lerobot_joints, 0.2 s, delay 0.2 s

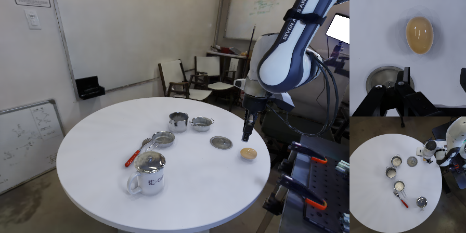R joints -1 13 -9 -160 7 173 -33, 360 -76 109, 0 0 -100, -27 96 0, 63. Camera 243 527 463, 53 -71 -47, -79 -62 5
{"j1.pos": -1.2, "j2.pos": 12.6, "j3.pos": -8.8, "j4.pos": -160.1, "j5.pos": 7.4, "j6.pos": 172.7, "j7.pos": -32.6, "grip.pos": 71}

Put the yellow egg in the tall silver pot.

{"j1.pos": -10.5, "j2.pos": 15.9, "j3.pos": -3.4, "j4.pos": -162.3, "j5.pos": 10.0, "j6.pos": 178.6, "j7.pos": -40.2, "grip.pos": 71}
